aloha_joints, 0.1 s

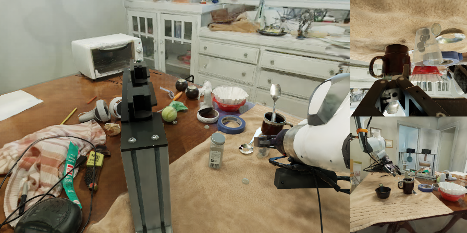R joints 6 5 3 -157 -97 129 157, 425 -78 84, 42 -70 -58, 86 51 0, 67. Camera 391 529 499, 45 -73 -52, -86 -52 -1
[0.109, 0.082, 0.059, -2.733, -1.691, 2.252, 2.742, 0.75]

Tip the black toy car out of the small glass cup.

[0.087, 0.134, 0.035, -2.704, -1.752, 2.265, 2.771, 0.75]
